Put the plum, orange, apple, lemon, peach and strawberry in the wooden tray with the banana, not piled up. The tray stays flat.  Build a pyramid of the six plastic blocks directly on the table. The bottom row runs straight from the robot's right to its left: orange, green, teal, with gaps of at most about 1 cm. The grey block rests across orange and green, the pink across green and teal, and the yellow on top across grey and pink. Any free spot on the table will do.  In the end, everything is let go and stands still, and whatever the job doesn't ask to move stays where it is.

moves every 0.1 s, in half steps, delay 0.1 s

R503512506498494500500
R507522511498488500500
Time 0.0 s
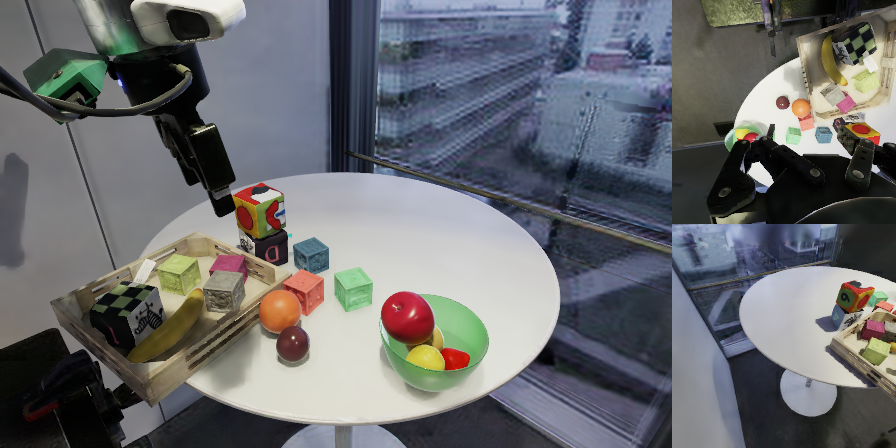C528 R464550355512598516441494580088e354461284

R515546524494472499500
R522564535490456497500
R530586546486436496500
R536598549482420498500
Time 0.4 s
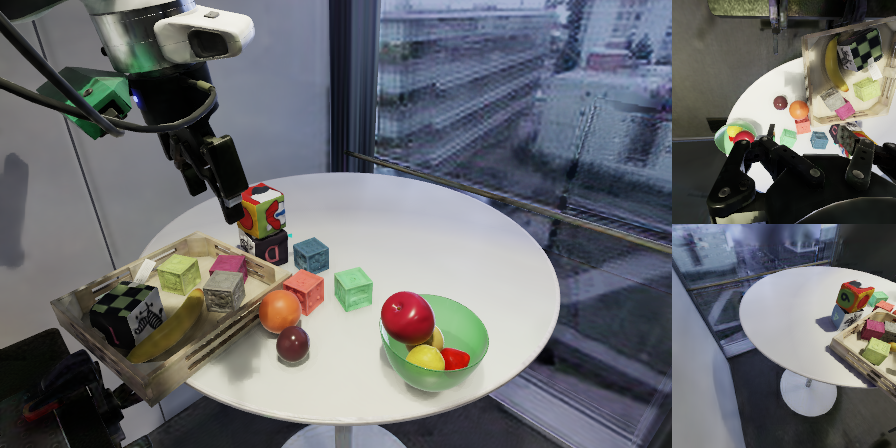C528 R464555358511598515430497571088e360459287

R540604551480408499500
R546600552480400499500
R554596553480398499500
R556594553482398500500
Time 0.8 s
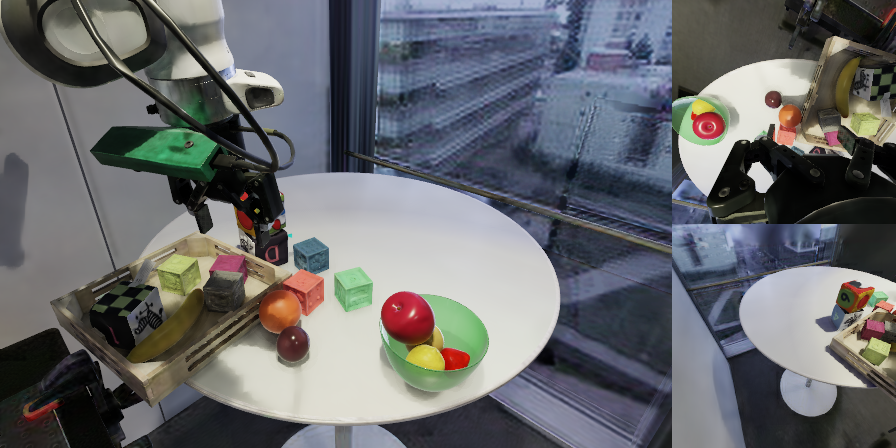C528 R466571365505599510406501533088e375455295

R556590551484408502500
R552586551488418502500
R548576548492434503500
R545566546494448503500
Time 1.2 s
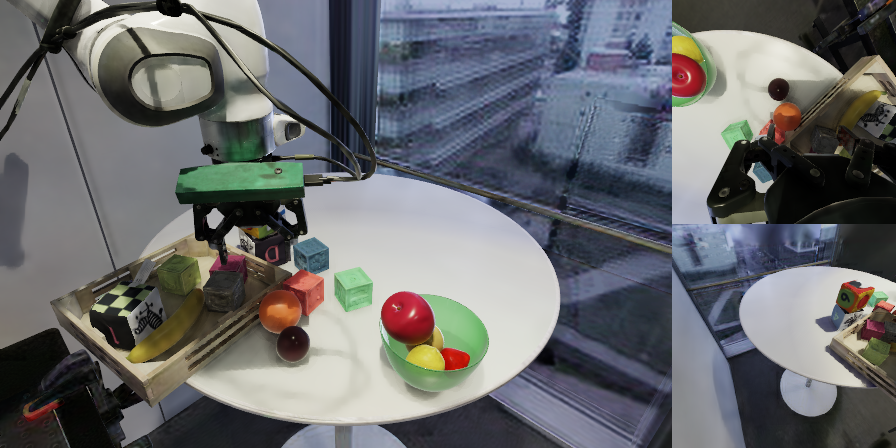C528 R471584372500600503401501487088e390454310

R538550537498464502500
R532536530500474500500
R526518521500486500500
R520506515502492498500
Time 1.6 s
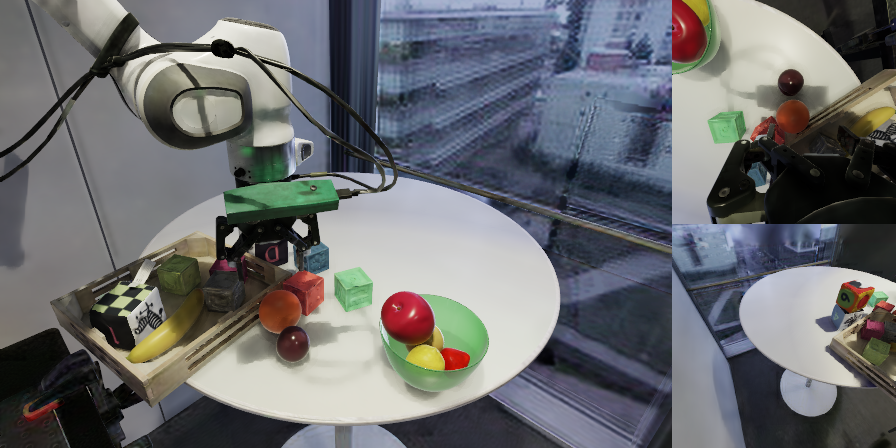C528 R474592375498600501405498470088e397456320

R515496512
R513494512
R511494509
R511494509
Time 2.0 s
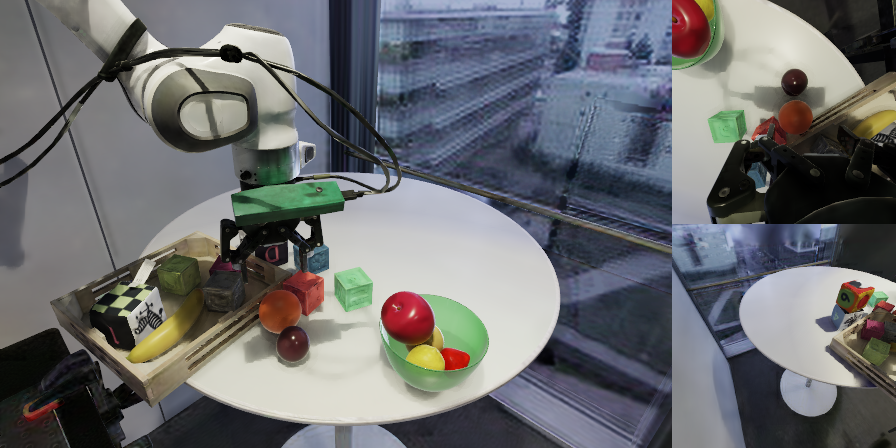C528 R475593376498600500406498467088e398457322

R509496507
R505498505
hold
hold
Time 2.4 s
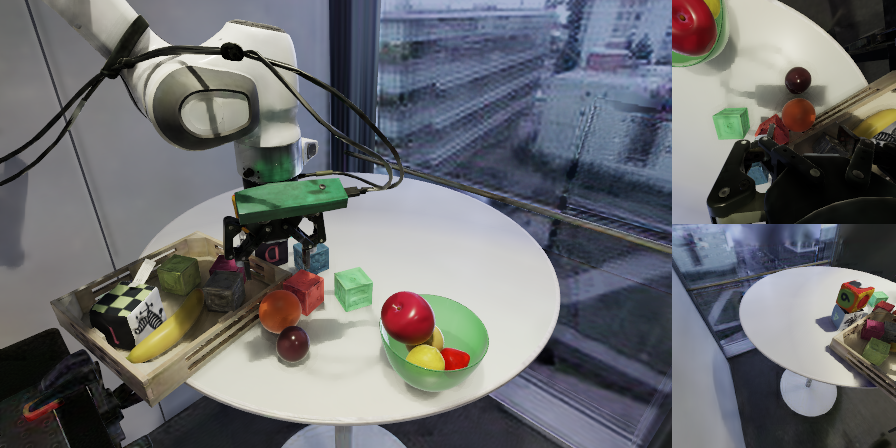C528 R476592377499600501406499467088e398457322

hold
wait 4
R500514500500500502494
R498530500498500502494
R498556502498500502495
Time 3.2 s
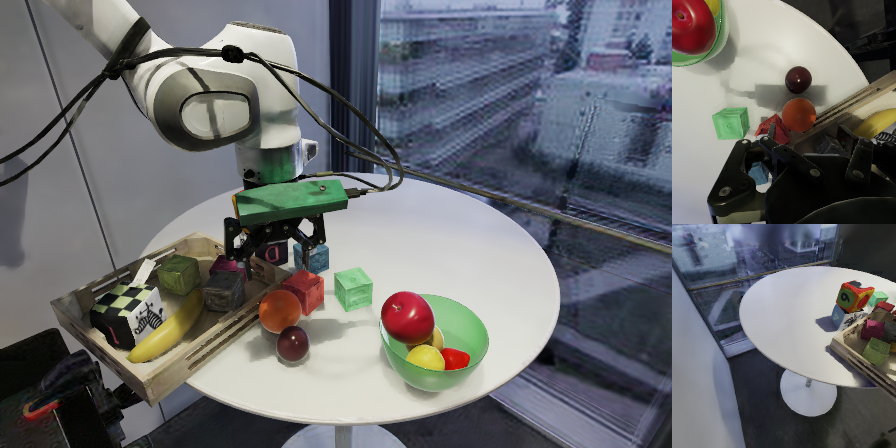C528 R476593377499600502406499467087e399457322

R500576502496502501500
R498584502
R498584504
R495574505496500501500
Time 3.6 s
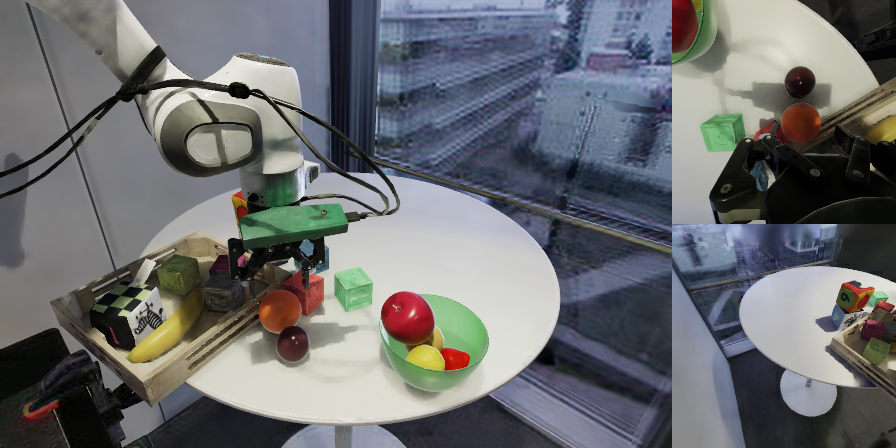C528 R476603377498600500405498468082e403460329

R497562506
R499550506
R499540506
R499530506
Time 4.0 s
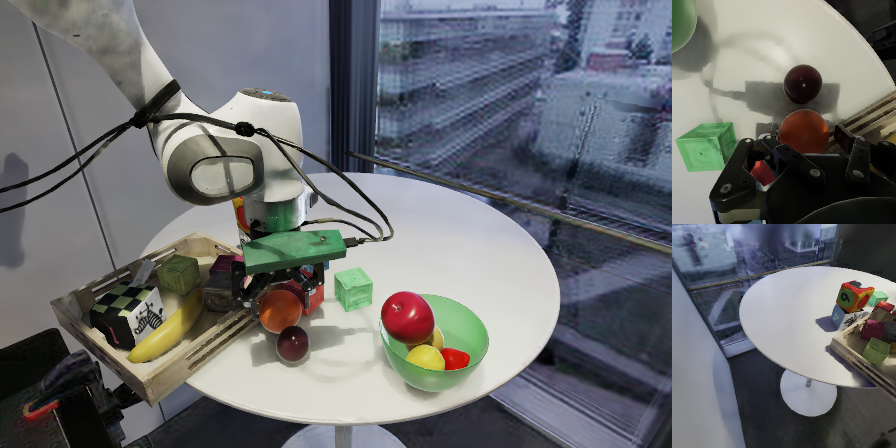C528 R476612377498600498405497468082e407463336

R500522504
R500516504
R498512504
R498506504
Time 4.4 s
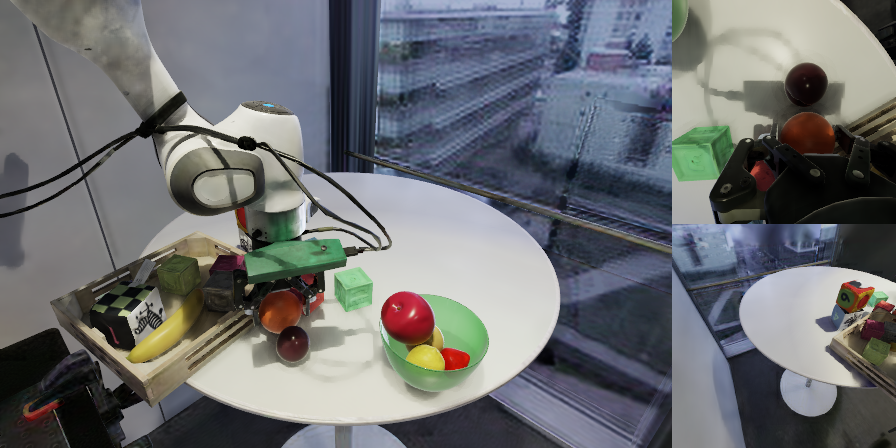C528 R476615377498600498405497468082e409465338

R498504504
R498502504
R498500504
R496500501
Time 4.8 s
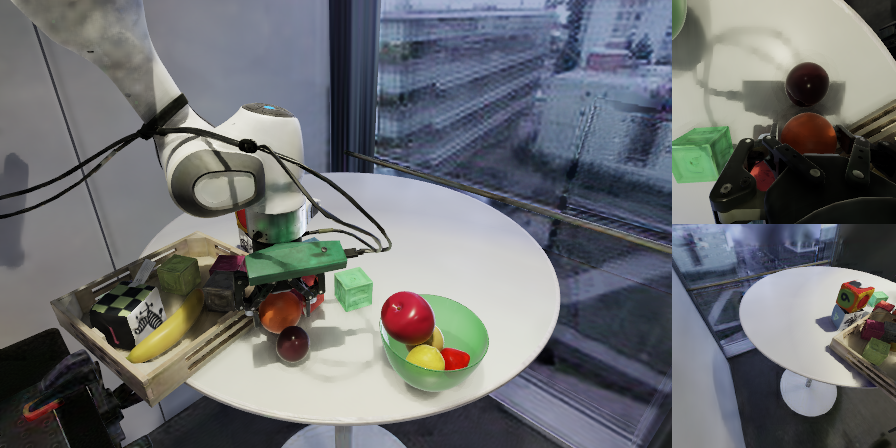C528 R476616377498600498405498468082e409465339

R496500501
hold
hold
hold
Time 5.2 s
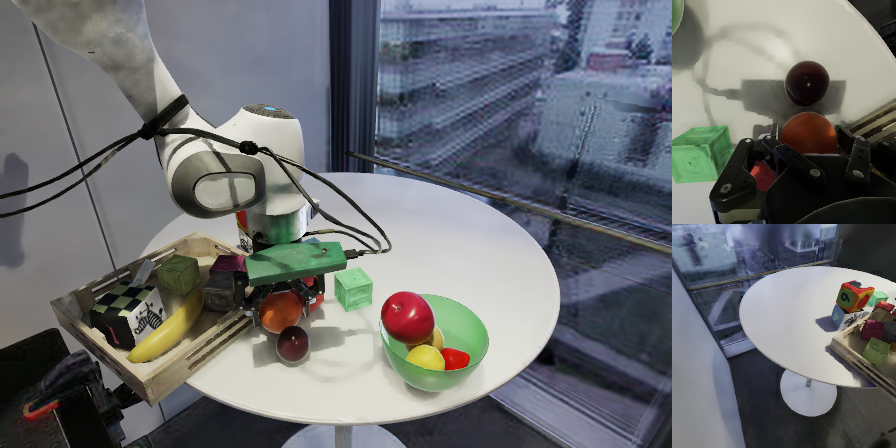C528 R476616378497600499405497468082e410465338

hold
hold
R500498498500500500460
R500498498500500500460
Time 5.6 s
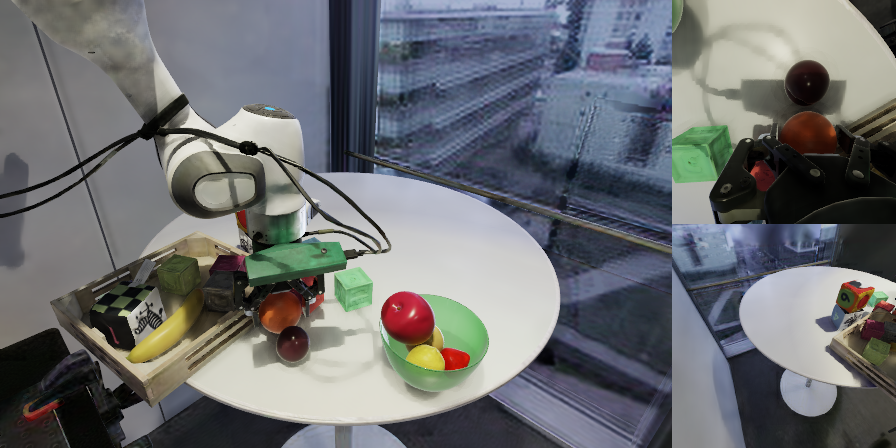C528 R476616378497600499405497468081e410465338

R500498498500500500460
R498500498500500500460
R498500498498500502460
R498500498498500502460
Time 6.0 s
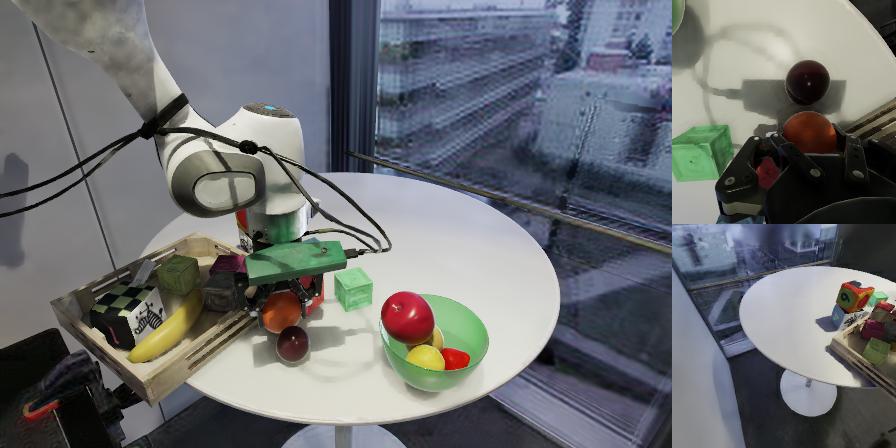C528 R476616378498600499405497468068e410465338

R498500498498500502460
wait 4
R499484496
R501468494
R493430495500496500490
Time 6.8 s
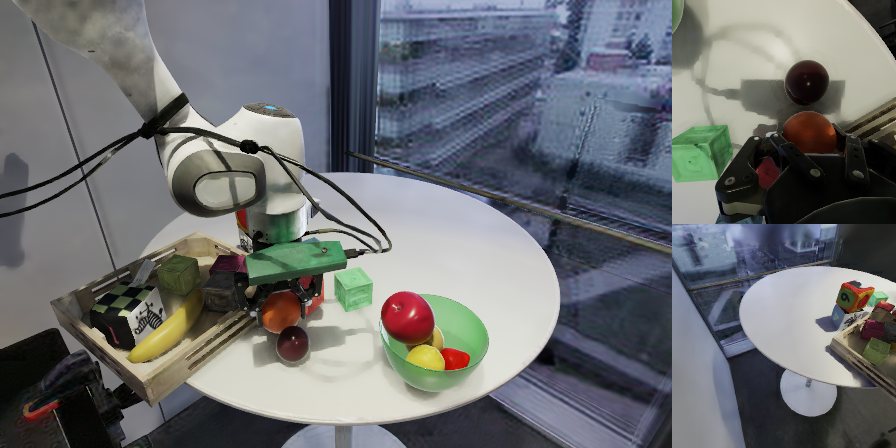C528 R476616378497600498406496467068e409465337

R484394498500494498490
R438370512502484498490
R394360523504476499490
R351370530506466499490
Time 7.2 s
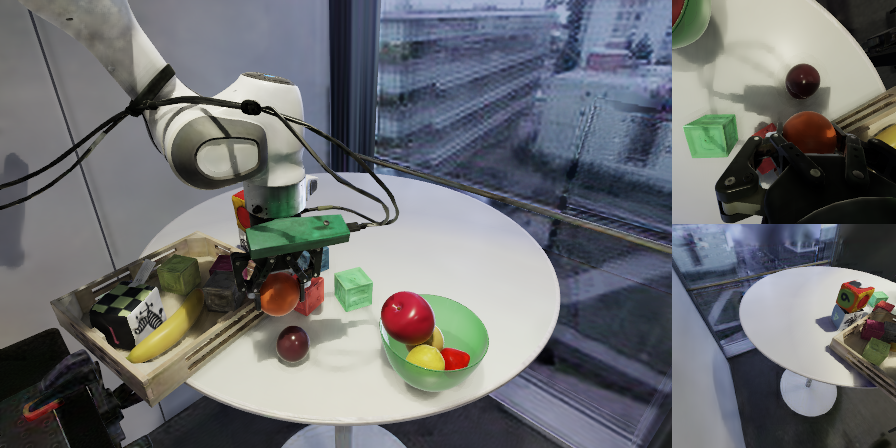C528 R474604378497600497408496461068e404461330

R327384531506462499490
R317400529506458499490
R317412527504454497490
R319422528504452497490
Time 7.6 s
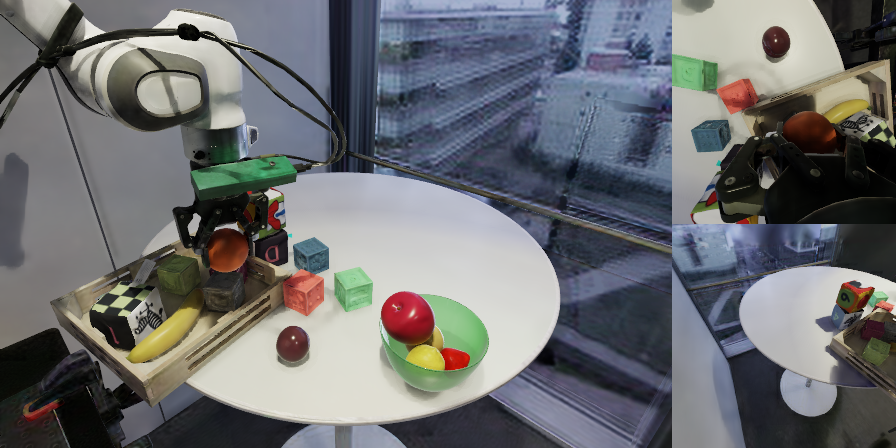C528 R452588385497600498418496443068e390454314

R321430528504452497490
R325458528504454497490
R329486529506454497490
R354538522504458497490
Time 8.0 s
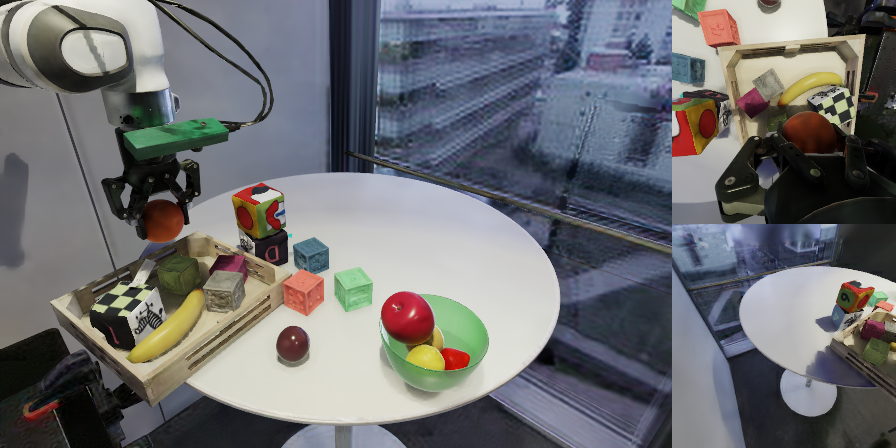C528 R429579391498600498433497426068e381453302

R377580519504464499490
R417610516506470499490
R448628514506474501490
R472626513506480503490
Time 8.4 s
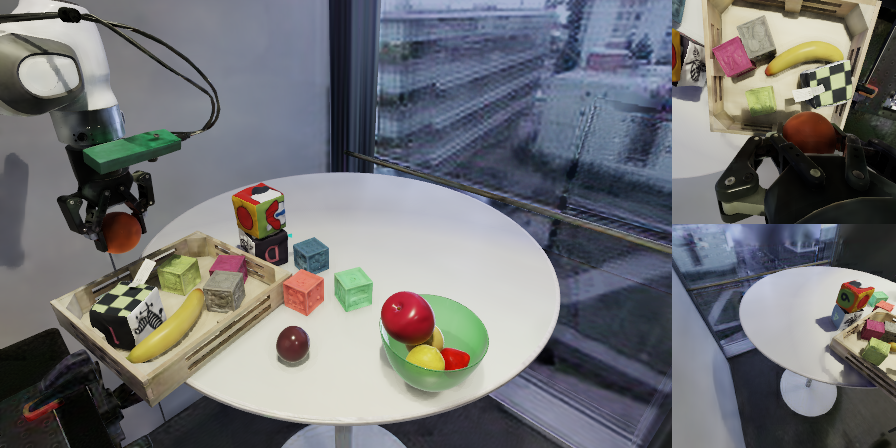C528 R408588393501600498452498413068e380454303

R486620512504486502490
R492602513504492500490
R494588513504496500490
R494570513
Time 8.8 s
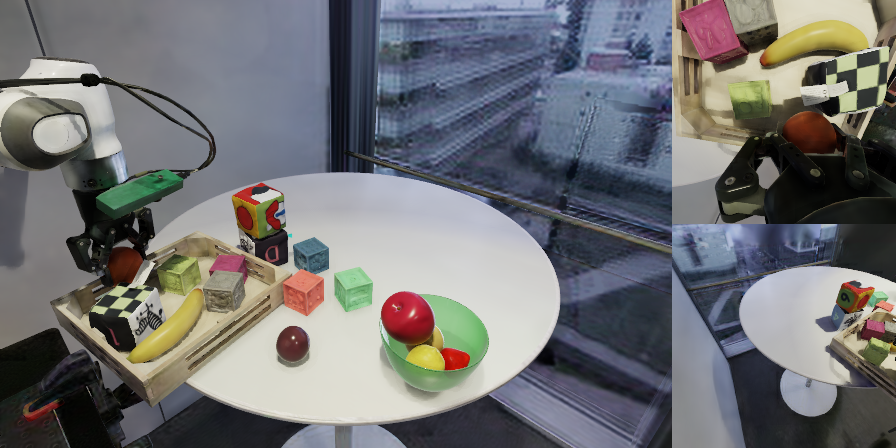C528 R406605393500600497458498409068e384454318

R494556513506498501490
R496540516506498501490
R496528516506500501490
R496518518506500501490
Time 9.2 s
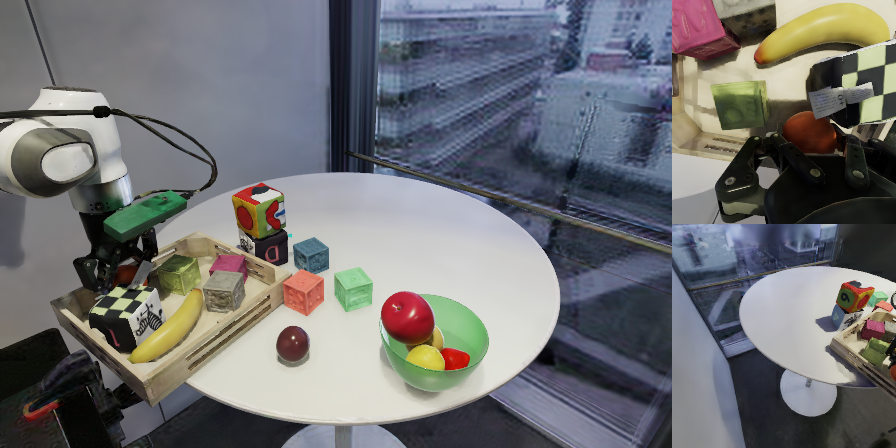C528 R406613393500600497459497409068e386456327

R496514518506500501490
R496510518506500499490
R496506518506500499490
R496504518506500499490
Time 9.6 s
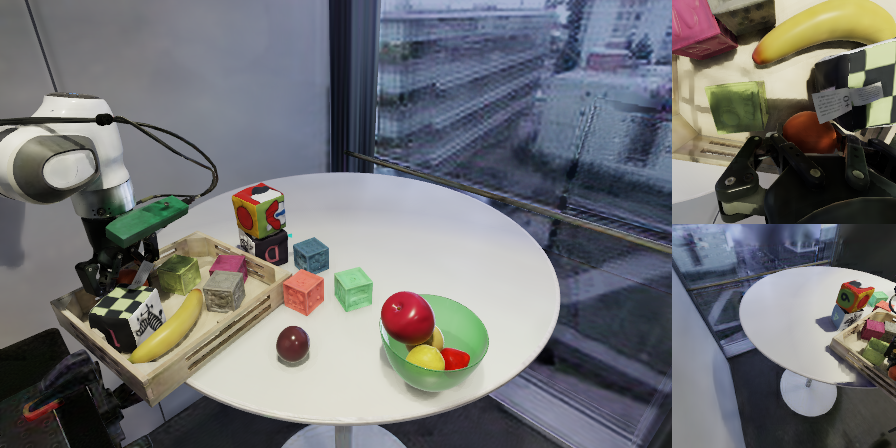C528 R406615393499600497458497409068e387457330

R496502518506500499490
R498502518506500499490
R496502518
R496502514
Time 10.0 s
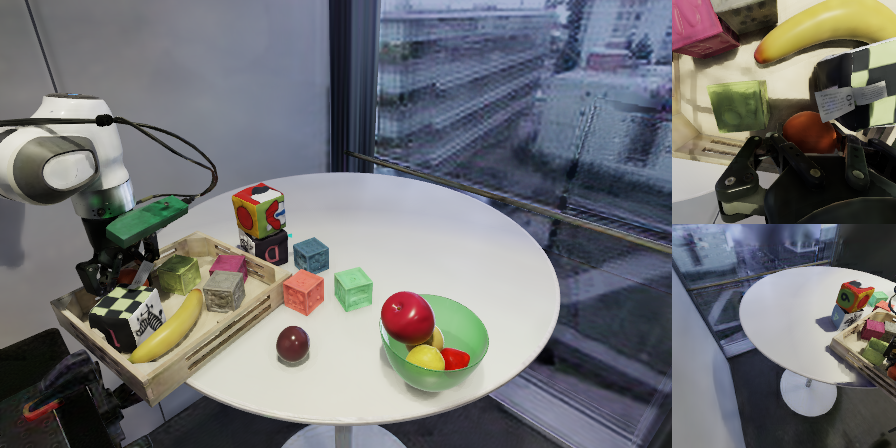C528 R406615394500600498459498409068e387457330

R497502508
R498502504
hold
hold
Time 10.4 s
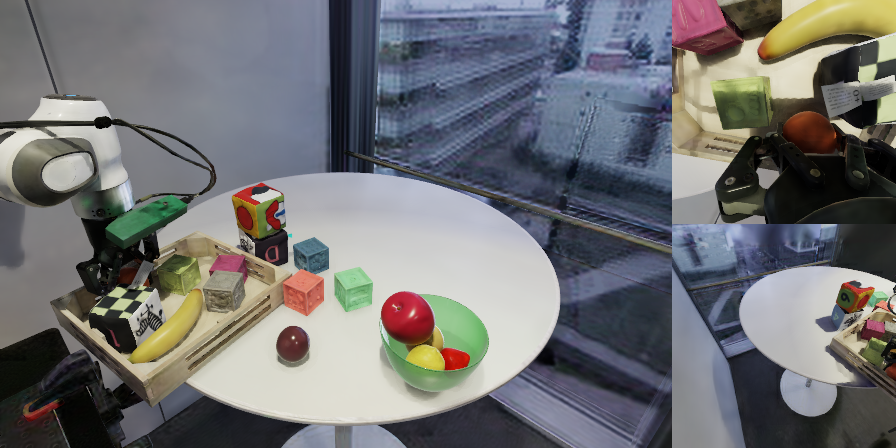C528 R406615395500600500458500409068e386457331

hold
hold
R500498500500500500517
R500498500500500500517
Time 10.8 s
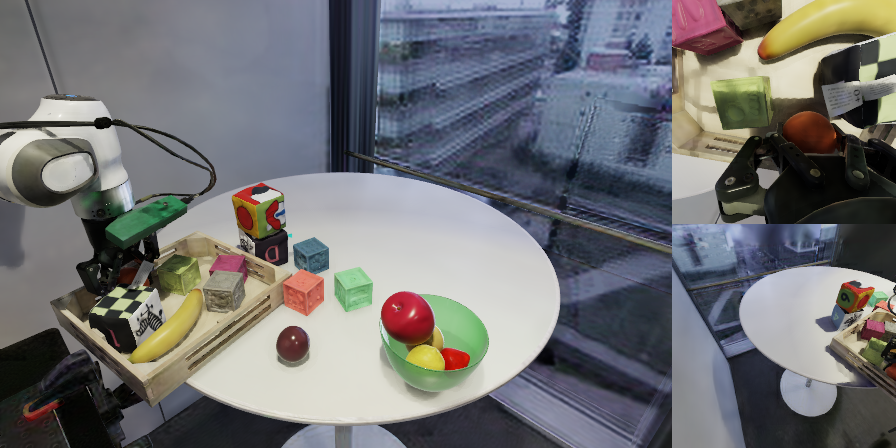C528 R406615395500600500458500409068e387457331

R500500500500500500517
R500500500500500500511
hold
hold
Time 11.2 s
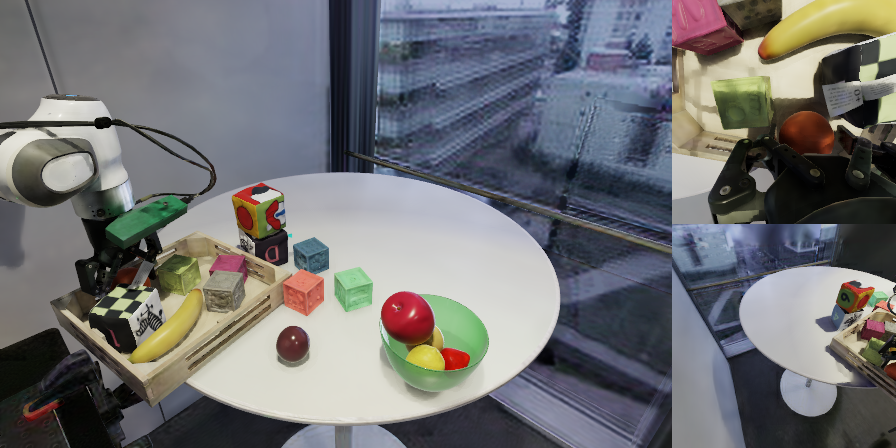C528 R406615395500600500458500409085e386457331

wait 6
R500484498
R500468498
R502428498
R500390496
R525356493498502500500
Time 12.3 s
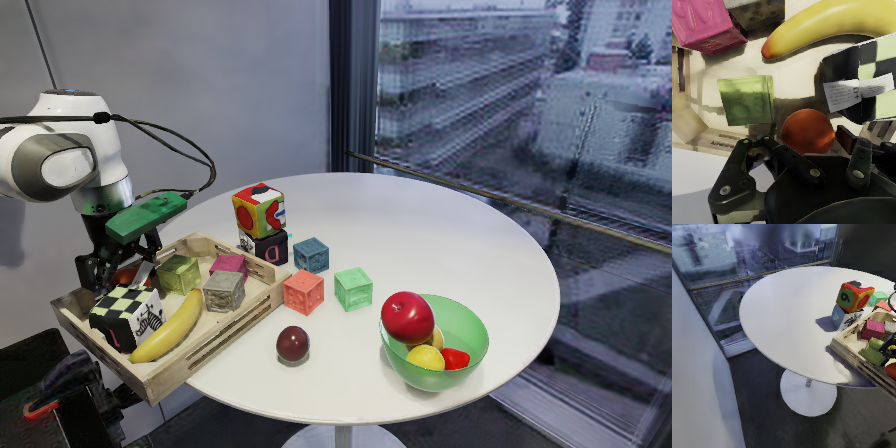C528 R406612396500600500458500409085e386456327

R552332488498504500500
R605352481498508498500
R648380476498510498500
R679428472496512498500
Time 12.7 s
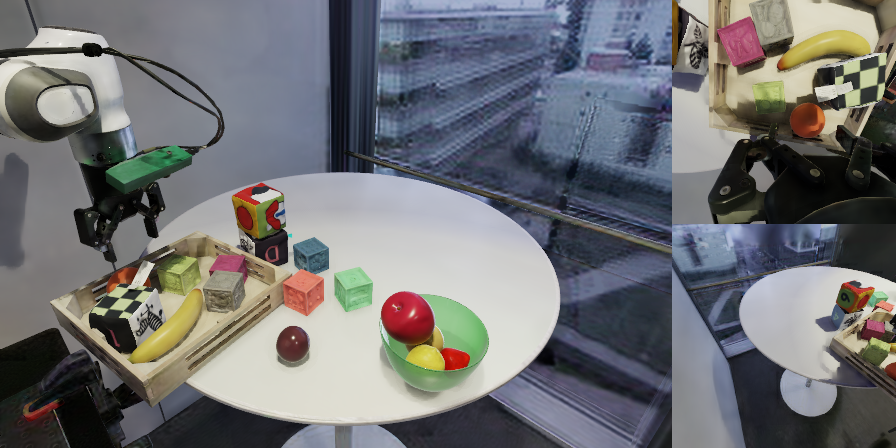C528 R413592398499600502456501410085e383453311

R693468472494512499500
R696500476492512499500
R698520483490510499500
R697532486490510501500
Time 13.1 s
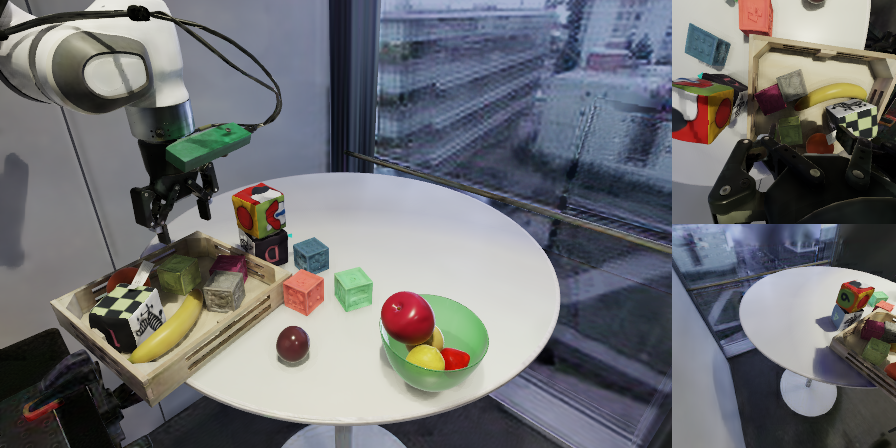C528 R439584396500600504450504414085e386454310

R696538492490510501500
R682542497492508501500
R669544499492508503500
R637546499492506503500
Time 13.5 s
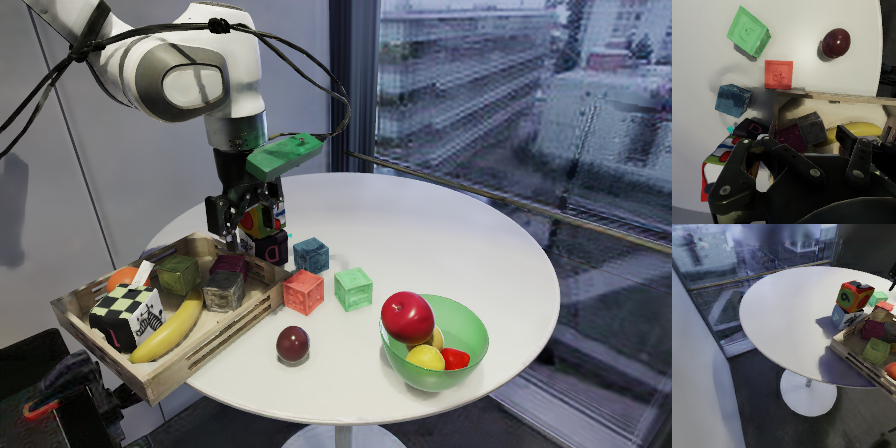C528 R466588395501600503445503416085e395457323

R613548498492504503500
R575544495494502503500
R549536494494502503500
R529522494
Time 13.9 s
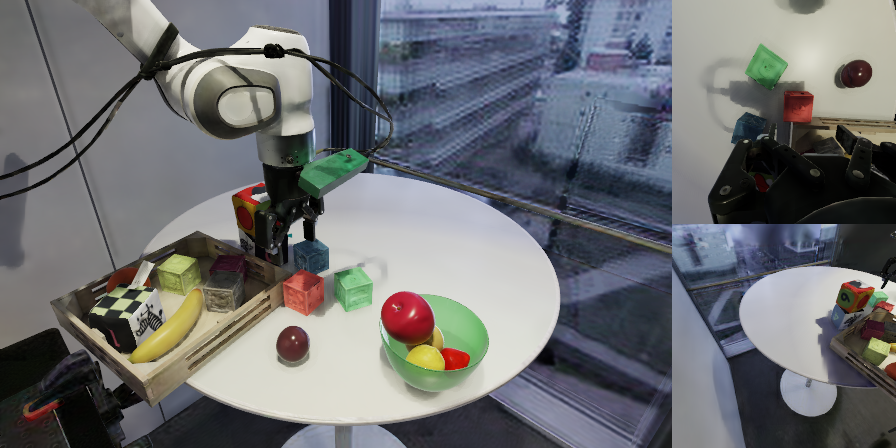C528 R482595395501600501444502417085e404462334

R517510494
R513500492
R509498491
R507496489
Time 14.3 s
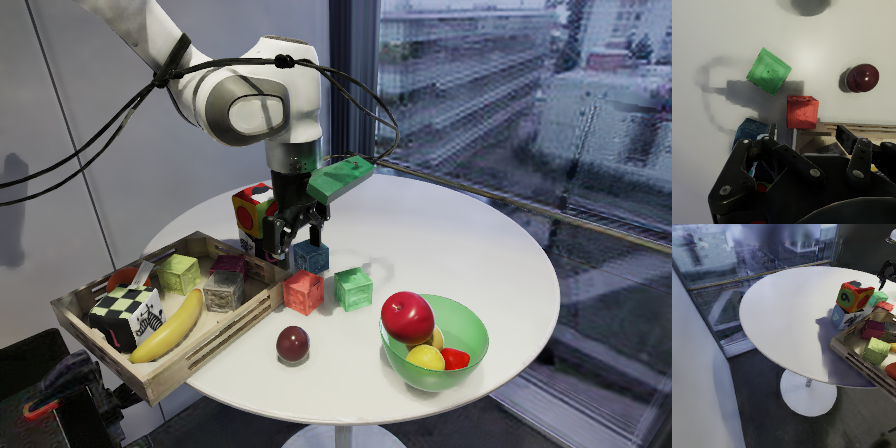C528 R484597396501600500443501418085e406463337

R507498489
R505498489
R503498490
R503500494
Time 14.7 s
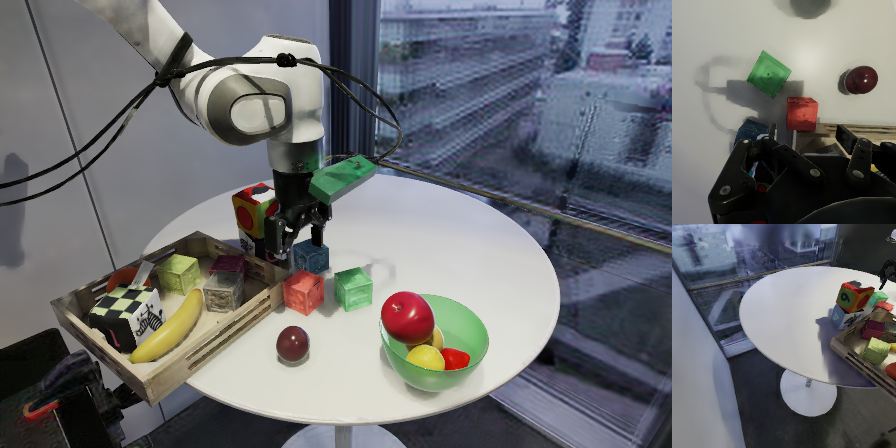C528 R484597395500600500443500418085e406463337

hold
hold
hold
hold
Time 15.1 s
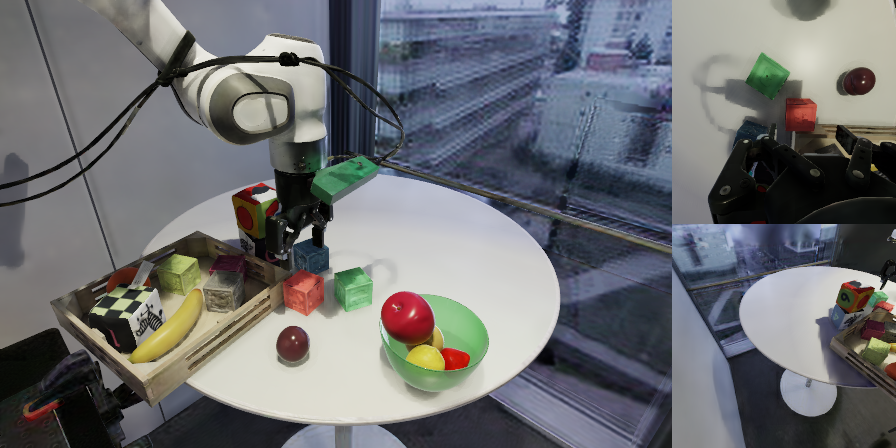C528 R485597394500600500443500418085e406464337

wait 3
R498516500
R498534500500498500500
R498560500502496500500
R498582502502494498500
R501584506502496496500
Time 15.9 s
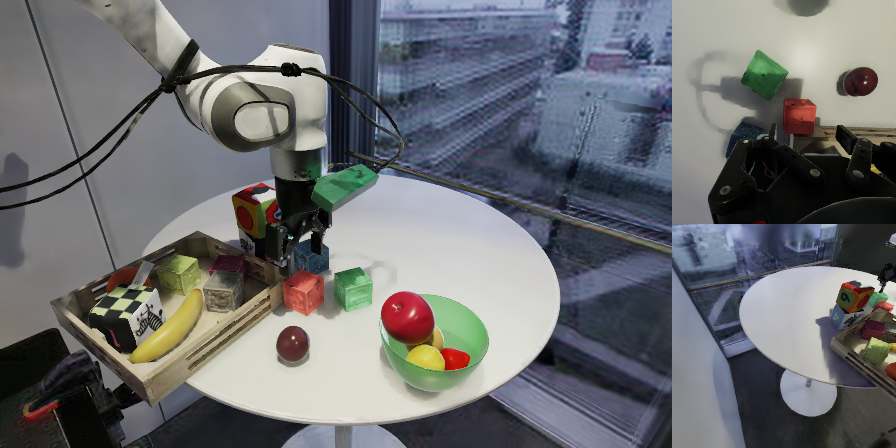C528 R484600394498600499444498417085e407464339

R501582506
R501562506
R503542508
R505522509504498497500
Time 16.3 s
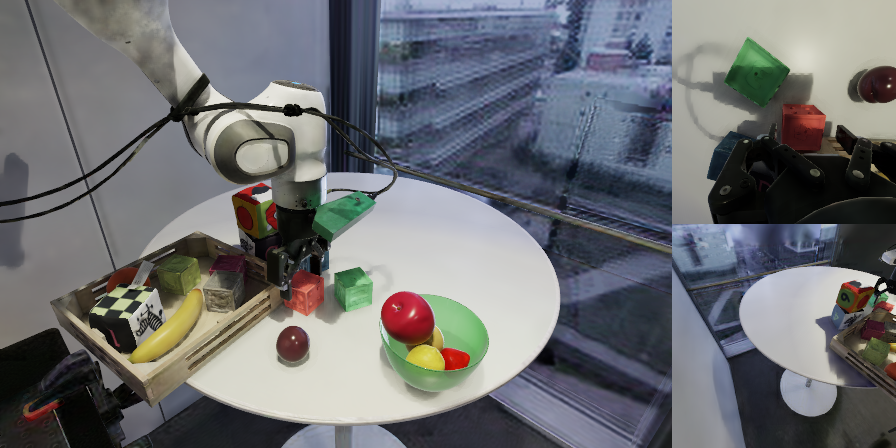C528 R483612393498600497445497416085e411469345

R507508511506500497500
R507500511506500497500
R507500511506500497500
R505500509504500497500
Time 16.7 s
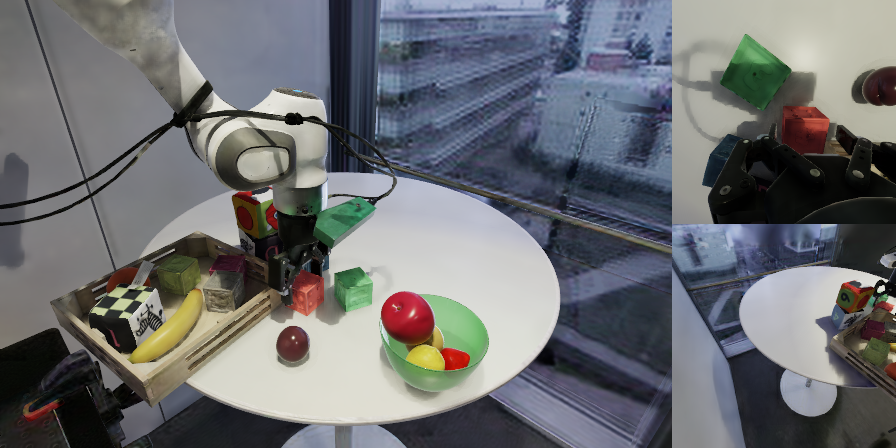C528 R484614393498600498446497416085e412470346

R503502508504500497500
R501502506
R500502504
hold
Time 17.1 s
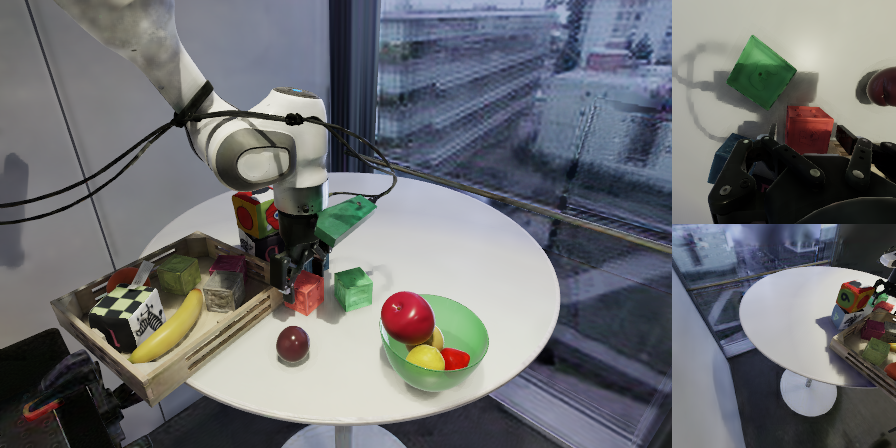C528 R484614394499600499446499416085e412470345

R496502498
R497502496
R497500496
R497500496
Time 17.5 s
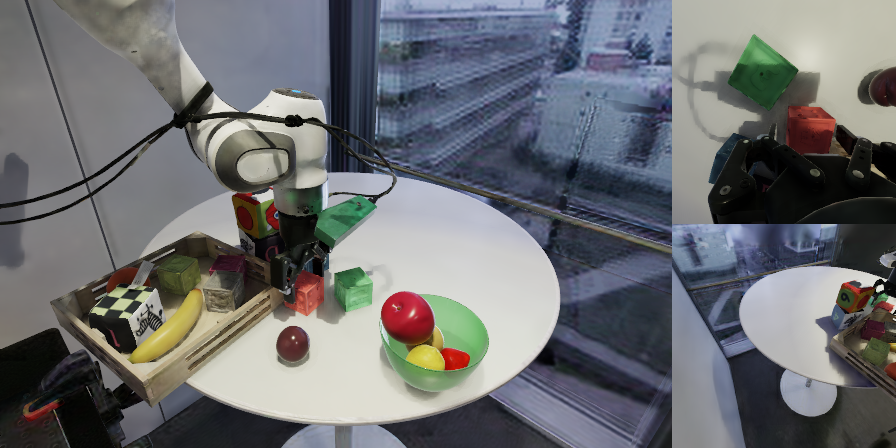C528 R484614395500600500446500416085e413470346

hold
hold
hold
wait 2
R498496500500500500460
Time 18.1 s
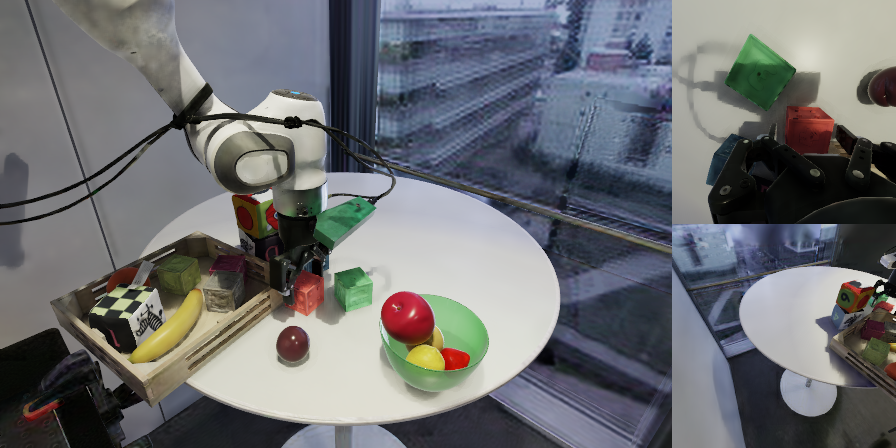C528 R484614394499600500446499416085e413470346

R498496500500500500460
R498496500500500500460
R498496500500500500460
R498496500500500500460
